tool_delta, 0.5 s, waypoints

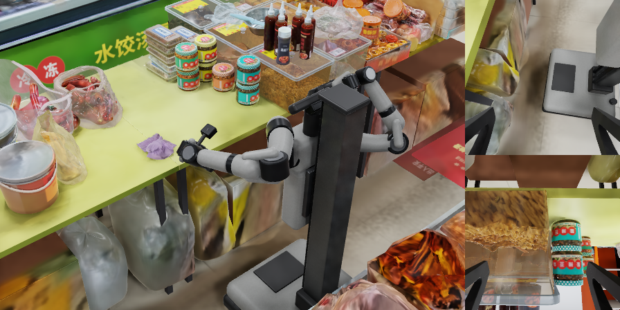R 335 1365 2093, -48 65 59, -78 0 -63, 89. L -79 1385 1712, 48 71 52, 73 0 -68, 89. Base. Camera 1515, 0 62 78, 100 0 0

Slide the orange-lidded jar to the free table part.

R500500500500500500499 B515504474
